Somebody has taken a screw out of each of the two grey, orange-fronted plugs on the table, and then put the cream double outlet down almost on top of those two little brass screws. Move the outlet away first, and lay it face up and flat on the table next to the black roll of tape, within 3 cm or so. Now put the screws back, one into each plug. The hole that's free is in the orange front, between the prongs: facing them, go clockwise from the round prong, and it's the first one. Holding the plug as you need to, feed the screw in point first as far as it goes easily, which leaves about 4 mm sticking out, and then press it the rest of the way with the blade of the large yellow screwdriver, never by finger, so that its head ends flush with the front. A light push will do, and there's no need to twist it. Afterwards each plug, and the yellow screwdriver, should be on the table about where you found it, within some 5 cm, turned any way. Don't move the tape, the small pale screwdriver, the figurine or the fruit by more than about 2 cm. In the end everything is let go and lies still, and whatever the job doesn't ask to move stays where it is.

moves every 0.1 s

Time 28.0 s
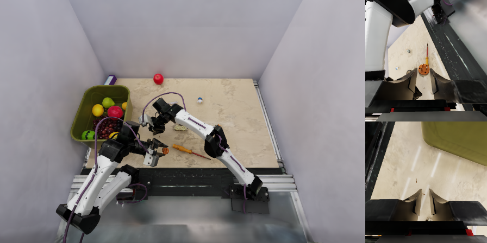C559 R456722366432570479465494594024 L482680323592540495473553420033

R499527471492491496500 L501499498
R501525476492493496500
R502526478492493497500
R502528478492494496500
R501531477492494496500
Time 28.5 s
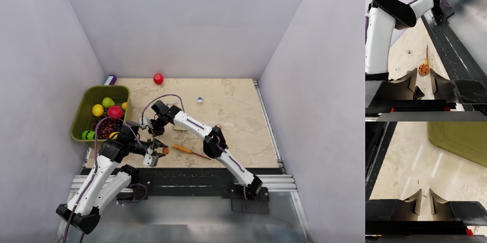C559 R455724364433570477462494592024 L483680323592539494473553420033

R501532477492494496500
R501534477491494496500
R501533477491494496500
R501529478492494496500
R502525478492495496500
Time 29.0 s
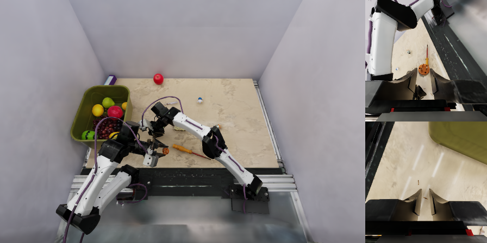C559 R455728364434571476461495592024 L483680323592539494473553420033

R502521479492495497500
R502519479492495497500
R502519479492495497500
R502519479492495497500
R503518481493496497500
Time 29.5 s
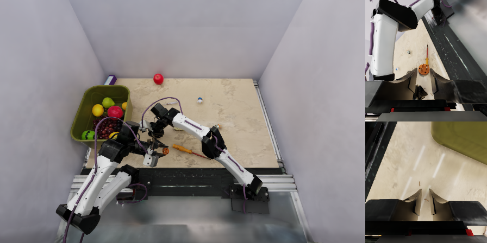C559 R454730362434570473459497591024 L483680323592539494473553420033

R504516484494497496500
R505510490496498497500
R503502497
R502497501
R501495503
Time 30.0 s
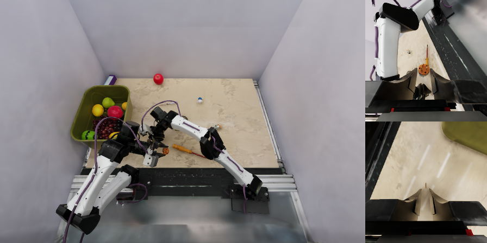C559 R455734357437571467456503590024 L483680323592539494473553420033

R501495503
R500496502
R500495502
R500496502
R500496502
R499496501
R499496501
R499496501
R499496501
R499496501
R499496501
R500496501
R500496502
R497497500501500501494
R494497499501500501494
R492497498
R493499500
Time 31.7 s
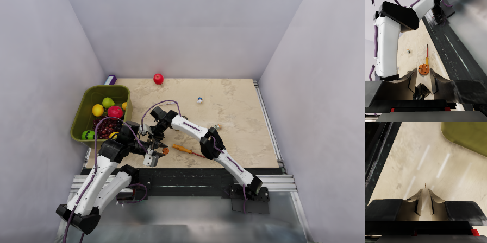C559 R455734357437570467456502590019 L483680323592539495473553420033

R494502500
R497508498
R498510499
R498511499
R498512499
R498513499
R498514499
R498516499
R498516499499500498500
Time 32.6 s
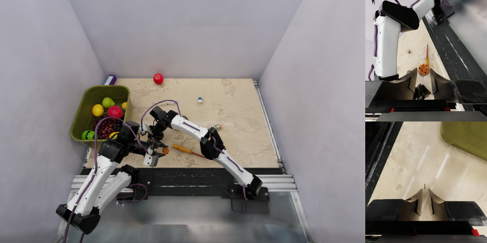C559 R454733358436570468456501590019 L483680323592539495473553420033

R498516499
R498516500
R499520498498500497500
R500523498498500497500
R500524498498500497500
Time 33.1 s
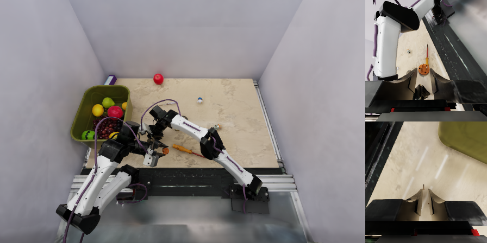C559 R453732358435569469456499590019 L483680323592539495473553420033

R501525497497500496500
R501525497497500496500
R501525497497500496500
R501523496497500496500
R501521497498500497500
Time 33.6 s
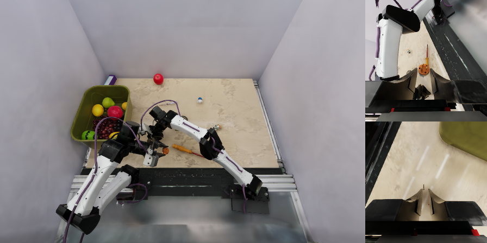C559 R453734358436570468456501590019 L483680323592539495473553420033

R501518497498500497500
R501513497
R500507498
R501506498
R500500500500500500500
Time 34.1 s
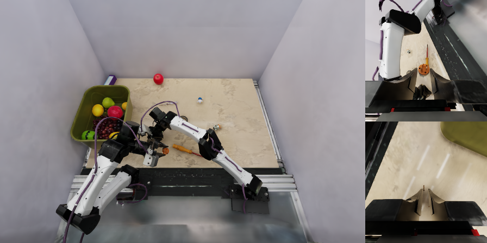C559 R453736358437570467456502590019 L483680323592539495473553420033

hold
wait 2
R501498498500500500505
R502496496500500500505
R502495495
R500500500
